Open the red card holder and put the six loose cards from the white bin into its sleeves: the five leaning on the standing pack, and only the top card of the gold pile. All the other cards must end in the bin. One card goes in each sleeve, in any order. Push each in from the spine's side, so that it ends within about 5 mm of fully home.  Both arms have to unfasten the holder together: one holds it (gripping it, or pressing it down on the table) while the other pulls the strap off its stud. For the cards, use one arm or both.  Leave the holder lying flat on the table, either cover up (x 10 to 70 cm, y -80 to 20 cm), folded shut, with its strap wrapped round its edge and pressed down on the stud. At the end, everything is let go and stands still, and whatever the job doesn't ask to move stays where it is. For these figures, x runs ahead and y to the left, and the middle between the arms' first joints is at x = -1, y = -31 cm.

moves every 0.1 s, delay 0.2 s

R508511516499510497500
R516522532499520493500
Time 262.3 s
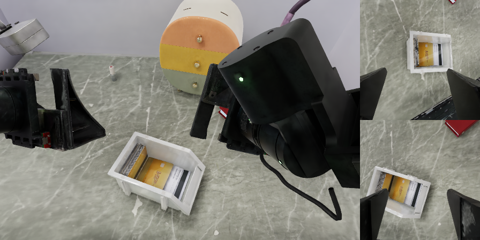C548 R522576314488556582596527495092 L462575312551555566586466463092

R523531546499528490500
R528529555501534489500
R527521557504535490500
R526510559508536492500
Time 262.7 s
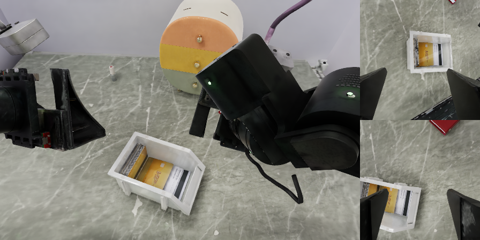C548 R527589322511564576596513476092 L462575312551555566586466463092

R529511558508536490500
R533517555506536488500
R534520552505536486500
R534520550505536485500
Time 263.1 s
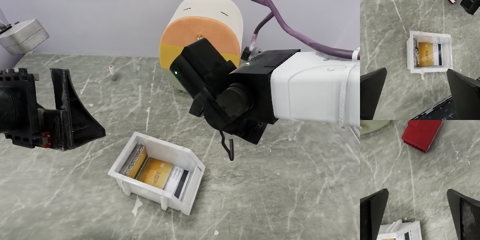C548 R533598340540561568584506446092 L462575312551555566586466463092

R528515541505526488500
R524511530505516490500
R520507521504508492500
R513504523505504494500
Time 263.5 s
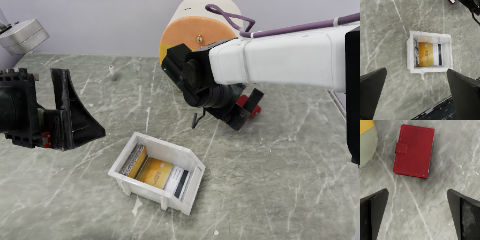C548 R539609354562557554566499425092 L462575312551555566586466463092

R508500521505502495500
R506497515504501495500
R506491510504500494500
R505489508503500494500
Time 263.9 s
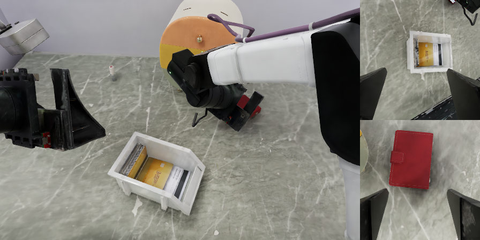C548 R541613358564556552563499423092 L462575312551555566586466463092

R505489507503500494500
R506489506503500494500
R506491504502501494500
R505494502501501496500
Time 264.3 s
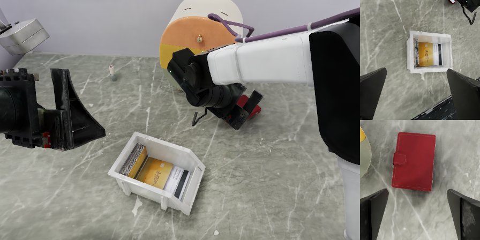C548 R541611359565555553564500423092 L462575312551555566586466463092

R504497501
R503500499
R503501497
R501501498
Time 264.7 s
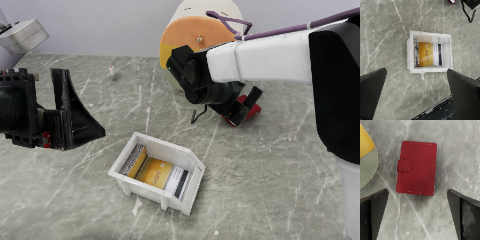C548 R541609361567551554563500422092 L462575312551555566586466463092

R500502498
R500502498
hold
hold
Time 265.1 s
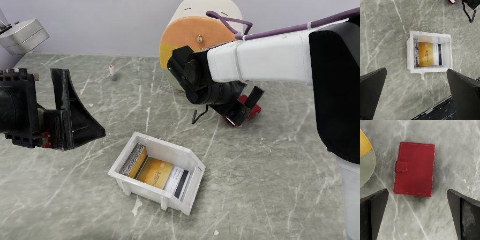C548 R542609360567551554563499422092 L462575312551555566586466463092

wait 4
R501509504
R504517509
R504517508
R505521509
R503520508
R501519509
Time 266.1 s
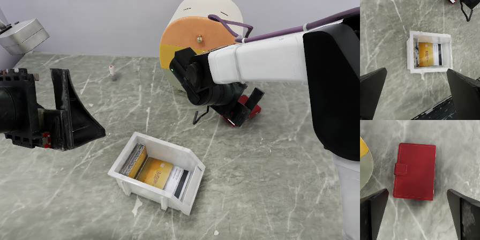C548 R544613362568551553562499421092 L462575312551555566586466463092

R500519506
R500517504
R499515502
R498514501
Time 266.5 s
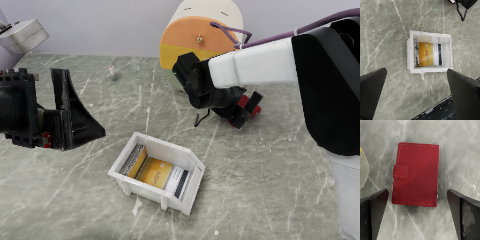C548 R545617364568551553562499421092 L462575312551555566586466463092

R498515500
R499516500
R499514499
R499510500499498500466
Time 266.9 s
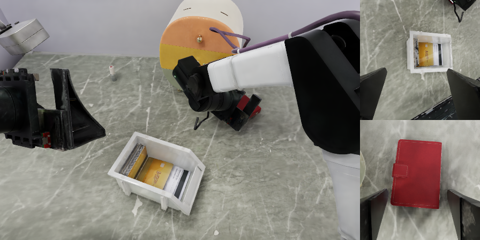C548 R545620364568551553562499422092 L462575312551555566586466463092

R499507500499498500466
R498505500499498501475
R499505499499499501486
R499505499499499501485
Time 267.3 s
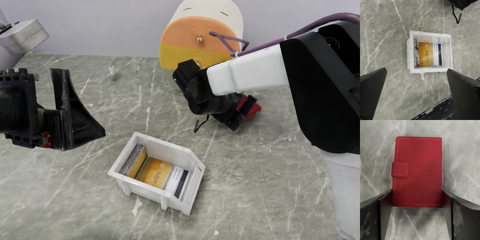C548 R545621364568551554562499422073 L462575312551555566586466463092

R499505499499499501485
R499505499
R499505499
R499505499
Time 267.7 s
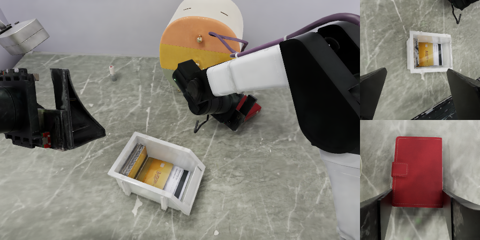C548 R545621365568550554563498422073 L462575312551555566586466463092

R499505499
R499505499
R499505499
R499505499
R499505499
R499505499
R499505499
R499505499
R499505499
R499505499
R499491489
R500476480
R501466471499500507490
R502456468500501513490
R498452470504502525490 L510499506509511504500
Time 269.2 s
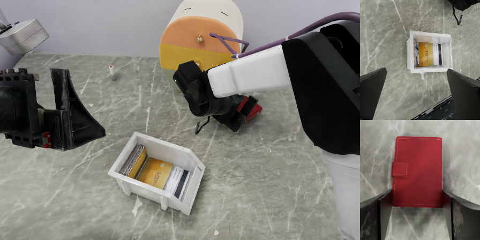C548 R546621361568551553563496422073 L462575312551555566586466463092

R495454474506502535490 L519498511518522507500
R496462475506502541490 L528496517527532510500
R495469477505501545490 L535492519533539511500
R492472481507499547490 L538488520538541511500
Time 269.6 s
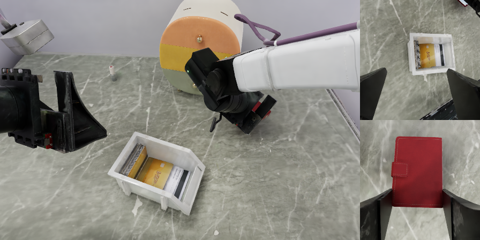C548 R548609351555564553562512422073 L464576314555552565583474451092

R485472483509496548490 L538486520542541510500
R479470485511493548490 L538486519545540509500
R476466488513491548490 L538482519548539508500
R473464490515488547490 L538482519549538507500
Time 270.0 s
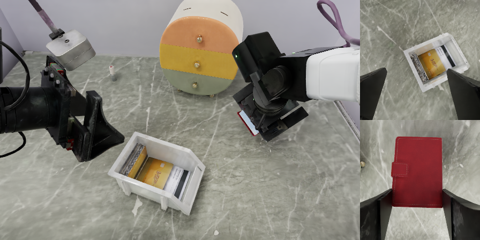C548 R551604342528579555550538422073 L473578319572543555561500421092

R472462491517485547490 L537483518550537506500
R469459492520482546490 L536483516552535504500
R468456492522479545490 L536483514554534503500
R466452493524476543490 L535483514555533502500
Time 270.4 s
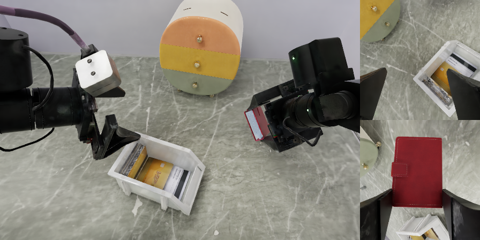C548 R550600335493577564534562429073 L483579324586530542531536412092

R465448493527473541490 L534482514556532501500
R463445493529469538490 L532482513557530499500
R463442491532467535490 L531482513558528497500
R463441489534465531490 L529480512559527495500
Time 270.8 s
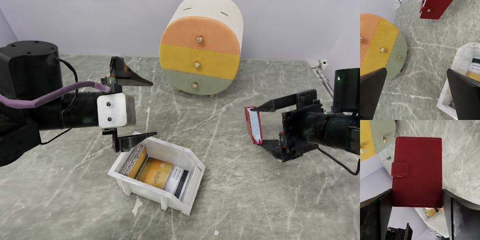C548 R546597332460558571518581444073 L493582329595519525505570429092

R465443488534464527490 L529477512560526494500
R468446486533464521490 L528472511556523493500
R471448486532466517490 L526471509551520493500
R474450484532467513490 L525474503537515494500
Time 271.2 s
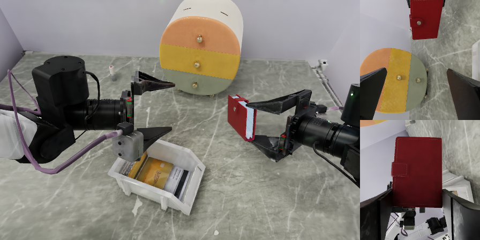C548 R538591331432529567506594465073 L502584333599509508495594466092

R476455482531468511490 L525479499525510495500
R482462484525475508490 L519484496515507496500
R487466487520482505490 L513488495509505497500
R491469490516488503490 L507492497506503498500
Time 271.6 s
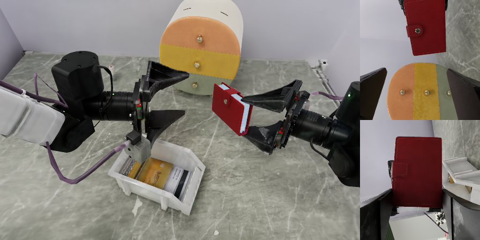C548 R533585329416509554501599484073 L508580336600503500497600493092

R492473493513490502490 L504492499504502499500
R493477494510492501490 L504493499504502499500
R494480495508493501490 L504494499503502499500
R495484497507494500490 L504495498502502499500
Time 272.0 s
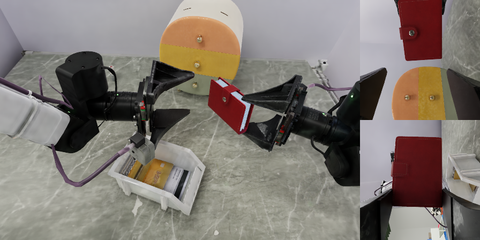C548 R532581327413503549500600493073 L509579335600502499498600496092

R497488498505496500490 L503497498
R498493498503498500490 L502499498
R499496499
hold
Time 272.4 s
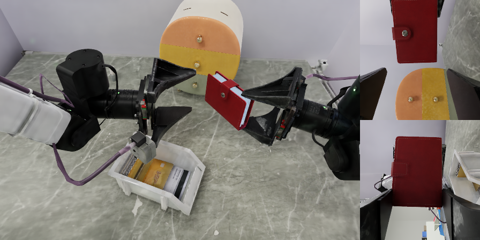C548 R531577327410500544500600499073 L510578335600501498499600497092

hold
R501502502
R501502501
R501502501
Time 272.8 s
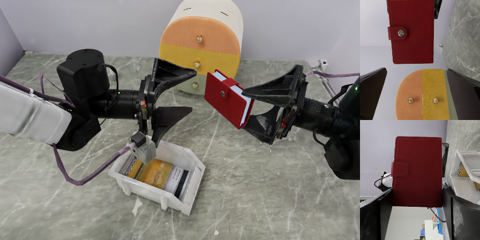C548 R530577326410500544499600500073 L510578335600501497499600498092

R501502501
R501502501
R501502501
R501502501
R500502501
R500502501 L511498499500501500500
L519497498
L521496498500501499500
L519499500
L515501503497498500500
L513500505497497500500
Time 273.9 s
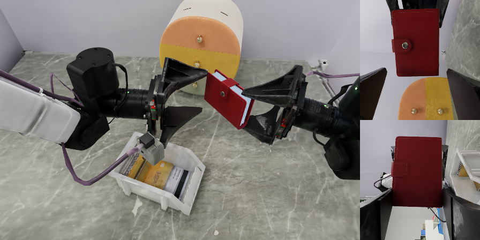C548 R530577326410500544499600499073 L516576332600500493500600500092

L512499505497497500500
L508500505497497500500
L507501505497497500500
L506503505497497501500
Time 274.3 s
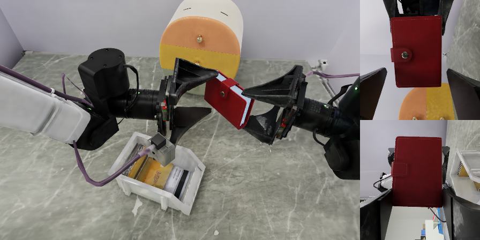C548 R530577326410500544499600499073 L520575332600499492501600500092

L508502505497497501500
L509501504497498501500
L506503505497497501500
L503505505496497501466
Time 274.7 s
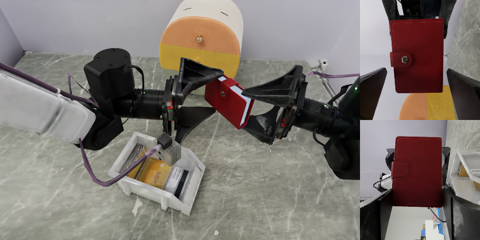C548 R530577327410500544499600499073 L523575332600498492502600500092

L500507505496497502466
L499505505497497501475
L499501504498498501483
L499501504498498501483
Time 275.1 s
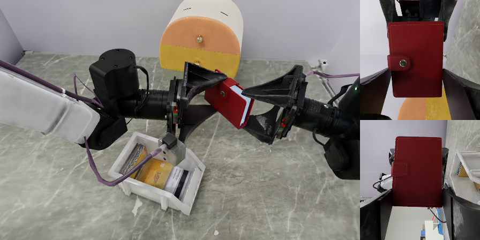C548 R530577327410500544500600499073 L524576332600499493501600499076

L499501504498498501483
L499501503
L499501503
L499501503
L499501503
L499501503
L499500503
L499500502
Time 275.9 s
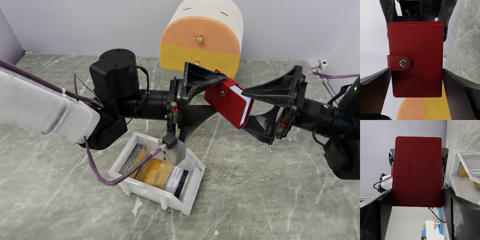C548 R530577327410500544499600498073 L524576332600499493500600498076

L499500502
hold
R500500498
R500499498
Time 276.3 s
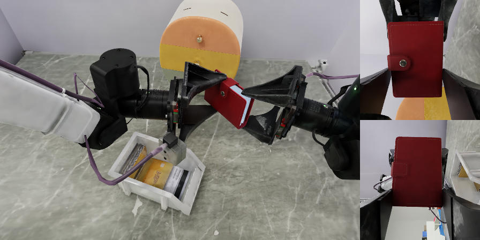C548 R531577327411500545499600498073 L524576333600500493500600497076

R500499498
R500499498
R500499498
hold
R500499499501500500519
R500499499501500500519
R500499499501500500517
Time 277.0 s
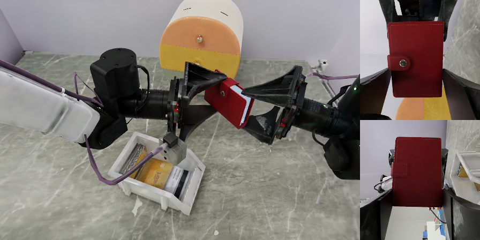C548 R531577327411500545499600498074 L524576333600500494500600497076

L501494494503503498490
R520500505 L501491492504505497490
R539500511499501499500 L501491492504505497490
R556506514499508491460 L491494495495501498490
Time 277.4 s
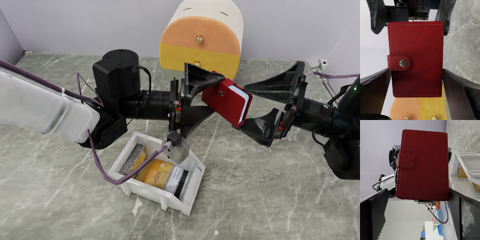C548 R531577327410500544500600499091 L523579335600503499497600494076

R563511517499514483460 L481497496485497500490
R556524514495513476469 L485502499468490504490
R551536511492511471500 L491505504455484507490
R548555513486506468500 L501512509446478510490
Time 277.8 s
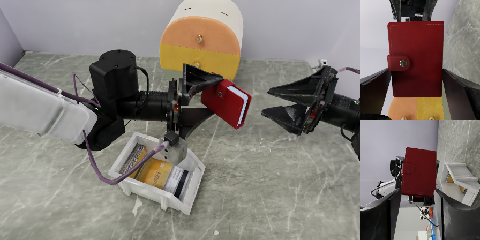C548 R549577333418507556511599504051 L521578333600503499497599484076

R549569515482504465500 L506522511440474512490
R547580516480499465500 L511529510437471512490
R540586512479493466500 L509532509437468513490
R525566499482492475500 L506534510438464513490
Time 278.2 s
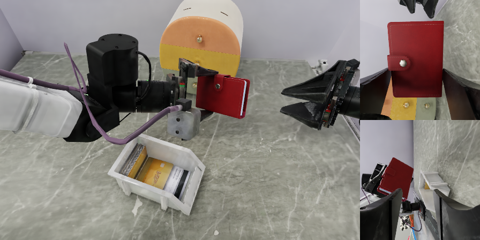C548 R561587341426531560537593498049 L523578336598516515496580440076

R512540487487494485500 L504536509440461513490
R505515485492497493500 L504544508442456513490
R503504491495499497500 L504556506443454515490
R502500495496500498500 L502565504446450516490
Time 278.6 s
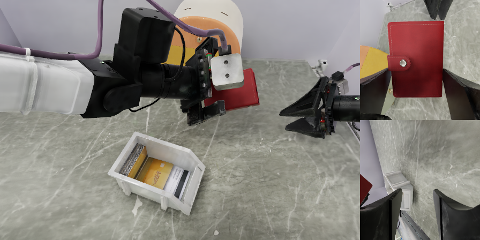C548 R567604341431552550555583489049 L527579339588536532516541410076

R502499497497500499500 L500564503450447516490
R502498498 L499562502457442515490
R501497499 L498560501462439515490
L498562500472436515490
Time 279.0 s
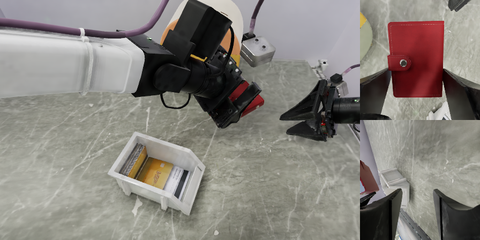C548 R567604340431555548556582488049 L532592341564563543554503416076

L496564499479433515490
L491561499486445515490
L486555498491458513490
R501499502 L481547499495473512490
